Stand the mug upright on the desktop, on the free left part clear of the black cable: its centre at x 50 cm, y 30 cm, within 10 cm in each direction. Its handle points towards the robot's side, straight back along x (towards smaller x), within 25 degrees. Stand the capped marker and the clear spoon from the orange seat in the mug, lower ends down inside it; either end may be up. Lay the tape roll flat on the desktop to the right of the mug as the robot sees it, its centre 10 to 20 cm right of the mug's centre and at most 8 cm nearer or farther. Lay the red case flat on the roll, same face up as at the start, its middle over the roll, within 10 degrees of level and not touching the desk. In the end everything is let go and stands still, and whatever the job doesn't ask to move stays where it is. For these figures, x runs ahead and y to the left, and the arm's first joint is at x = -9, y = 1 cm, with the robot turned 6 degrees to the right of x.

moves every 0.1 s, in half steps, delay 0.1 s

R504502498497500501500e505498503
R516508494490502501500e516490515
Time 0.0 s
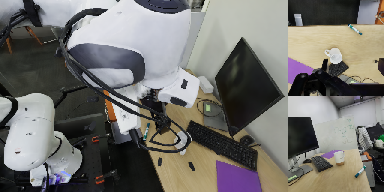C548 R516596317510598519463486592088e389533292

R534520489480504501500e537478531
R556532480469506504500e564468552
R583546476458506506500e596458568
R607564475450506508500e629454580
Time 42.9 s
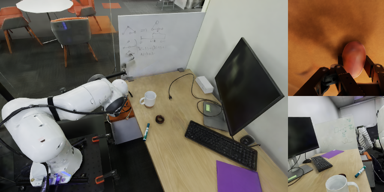C548 R455777465511592537404500528039e463633374

R500502500500500500461e486496510
R500502500500500500461
R499502502500500500461
hold
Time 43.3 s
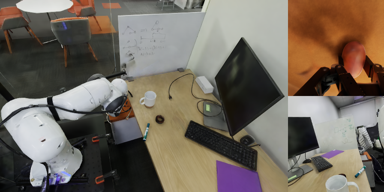C548 R455777465511592537404500528039e463633374

hold
hold
hold
hold
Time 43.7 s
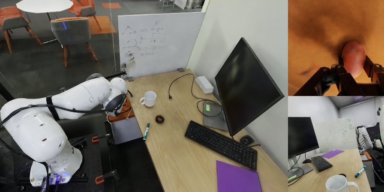C548 R455777465511592537404500528039e462632375

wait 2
R500494500
R498488499
R498466496
R497446493
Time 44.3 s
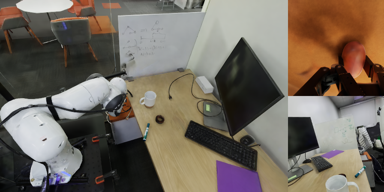C548 R455776465511592537404500529039e462631376

R498414482499498502490
R498390470496496502490e531368511
R504364443491496506490e542334501
R511348418487496508490
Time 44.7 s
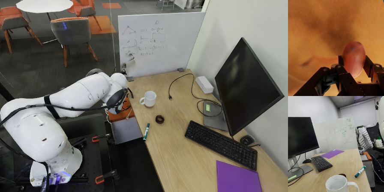C548 R454768466510592537404498529039e464623376

R519338383482496512490
R525336356480498513490
R534340336478496512490
R539342324478496512490
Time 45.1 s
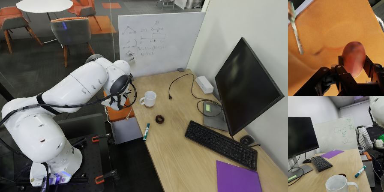C548 R458749456504594533405493530039e469601374

R544348323482496510490e531310405
R548352326486496507490e524322391
R553360332489494505490
R558370339493494503490
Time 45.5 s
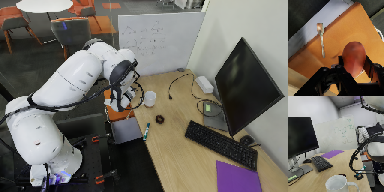C548 R470728432499597526406490533039e474576362

R572382346497494498490
R581390355499494494490
R600406367501494491490
R613418378504496491490e516428362
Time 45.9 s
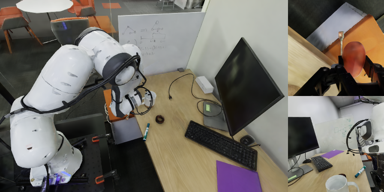C548 R487713413501597526407491535039e477561345

R622438398505496489490e525456371
R626454420505496489490
R626472446505494489490
R626484468506492487490
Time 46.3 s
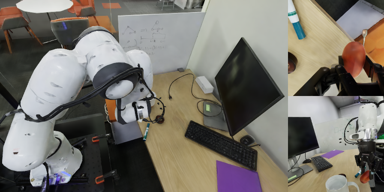C548 R510705398508595529408496539039e481556328

R624496490506490487490
R623508506507490490490
R615522518507490493490
R610528522509490494490
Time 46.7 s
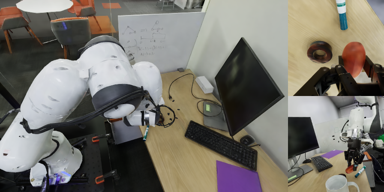C548 R528703395514594532408500539039e486558319

R590534523508490496490
R571536523507490497490
R548536522504490501490
R533534522502490501490
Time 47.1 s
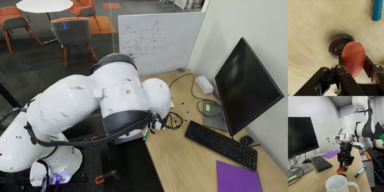C548 R542707395516592535408501539039e492567313

R523530520502490501490
R515528517502490501490
R509526515502490501490
R505524515500492500490
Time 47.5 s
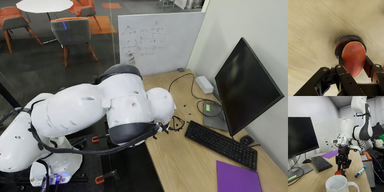C548 R546713396515592536408500539039e496574311

R503522514500492500490
R501520513500492500490
R500518512499490497490
R501514510499490497490
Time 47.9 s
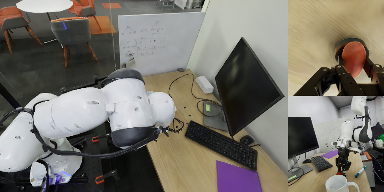C548 R547715396514592536408498539039e497577311

R501508510499490497490
R501504510499490497490
R500502512499490497490
R498502511499490497490
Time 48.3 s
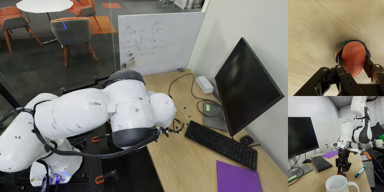C548 R547717396514592536408498539039e497578311

R498502511499490497490
R498502511499490497490
R498502511499492497490
R497502508499494497490
R498502503
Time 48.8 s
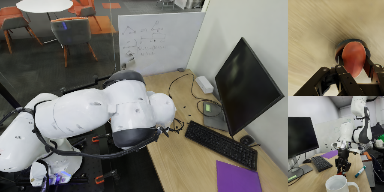C548 R547717397514592537407500536039e497578311

hold
hold
hold
hold
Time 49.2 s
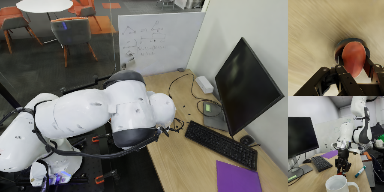C548 R547717398514592537406500535039e497579311

R498502499499502502520
R498502499499502502520
R498502499499502502520
R502498501502502501513
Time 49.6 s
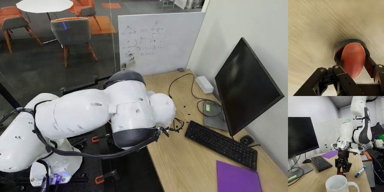C548 R546718398513592536406500535056e498579311

R502494501
R504492501
R503494499
R503494499
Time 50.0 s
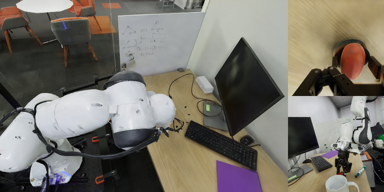C548 R546718398513592536406500535060e498579311

R501494498
R499496497
hold
hold
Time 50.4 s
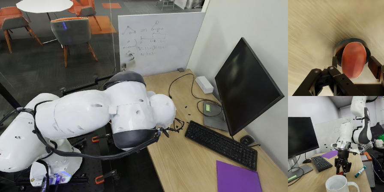C548 R547717398514592536406500535060e498579311

hold
R497498501
R497498501
R496498499
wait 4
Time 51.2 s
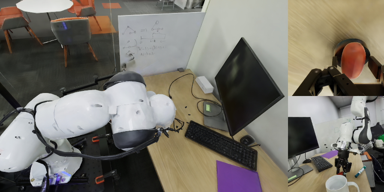C548 R547717398513592537406500535060e498579311

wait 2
R501488498
R501478496
R497456491
R493436486497498498500
R480428482491496496500
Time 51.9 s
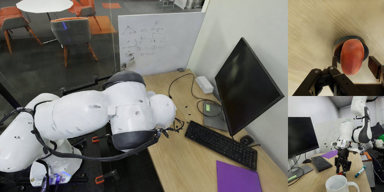C548 R547714398514592538407499537060e497577310

R468428479486496496500
R431440485480494494500
R398452495477494495500
R359470508476496496500
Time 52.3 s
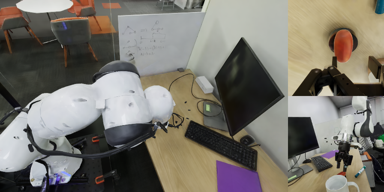C548 R541705398514592536406501535060e492568310

R336482519478496497500
R327494530486500500500
R328502536491504503500
R335520540495512508500
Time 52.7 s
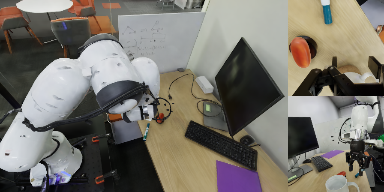C548 R515705402511595528406502533060e484558325

R341534546498516513500
R351552553501524517500
R358570560502528518500
R382590571503532514500e557594530
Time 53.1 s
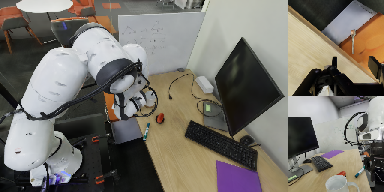C548 R485709410505596526410493543060e480558337

R403602582505532511500
R444622592509532501500
R478638598513532494500
R508648594515530488500
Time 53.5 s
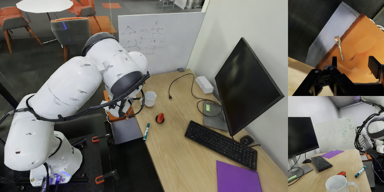C548 R472720417507596526417491555060e485568342

R524654587515526484500
R532650576515522481500
R532644569513518480500e523666527
R530630560513514480500e512650522
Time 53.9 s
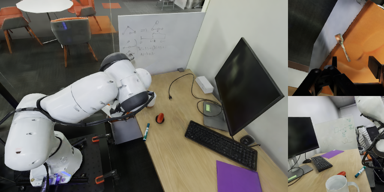C548 R474741426519594529424496564060e491590346

R530616553512510482500
R526600544511508483500
R524584540509506487500
R521564533508504488500
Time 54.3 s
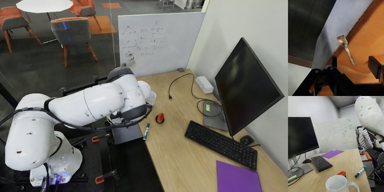C548 R476755430526591532426498567060e493605348

R519548529507502490500
R516534523505502492500
R514524519504502493500
R513520516504502493500
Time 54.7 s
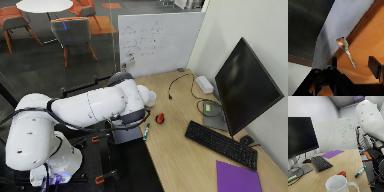C548 R477759431528590533426498568060e492610349

R512516515504500493500
R512516515504500493500e488512518
R510516514503500495500e488512518
R508516510
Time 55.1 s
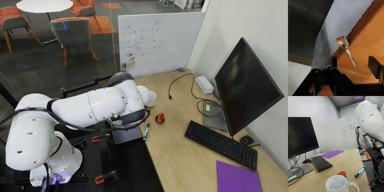C548 R478760432529590534427498568060e492611349

R504512508
R502506504
hold
R502500497
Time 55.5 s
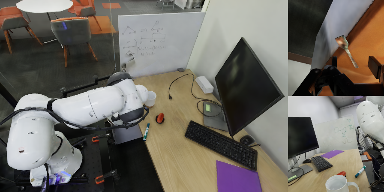C548 R478761434530589534426499568060e491612351

R502498497
R499498497
hold
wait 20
R504506501499502497500
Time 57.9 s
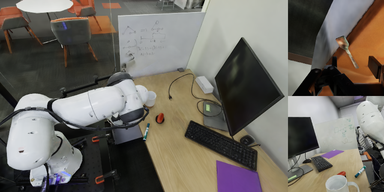C548 R478761433530589534427499568060e491612351

R507514504501504496500
R511522509502506494500
R513530513504508493500
R516546523505512492500e474538533
R518560531507514490500e465552542
R519572534507514490500
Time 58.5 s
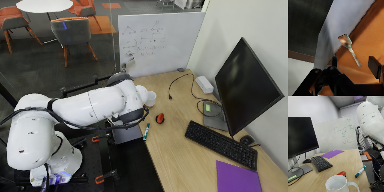C548 R481763434533588534429499571060e490614352

R516580534507510490500
R513578528504508493500e453564546
R512574518503504495500e454556544
R510562514
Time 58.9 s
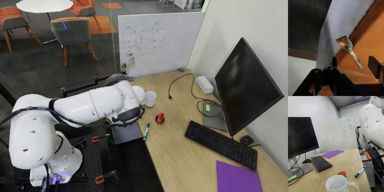C548 R483770437538586535433500574060e486619356

R505550515
R503540514
R501538510e466522533
R499536504e464518536
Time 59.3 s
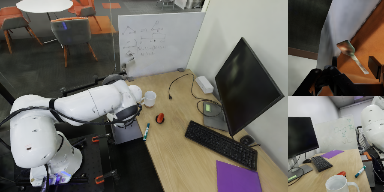C548 R484774439540585535433500574060e482622361

R498534506
R496526509
R497522508
R498522503e475510524
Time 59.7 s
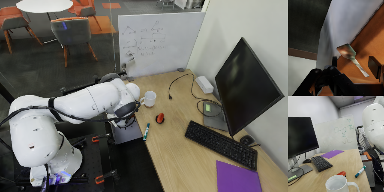C548 R484776439540584536433500574060e480623363

R498522499e477510521
R498522499
R497518501
R496514502
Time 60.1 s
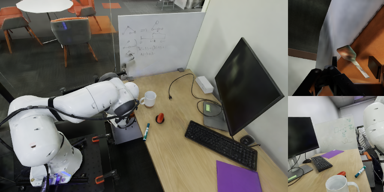C548 R485777439540584536433500574060e478623365

R496512499
R497510498
R498510496
R497510493
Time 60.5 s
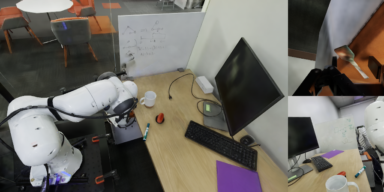C548 R484777440539584536433500574060e477623366

R497510493
R497510493
R496504492497498501480
R493500493497496501480
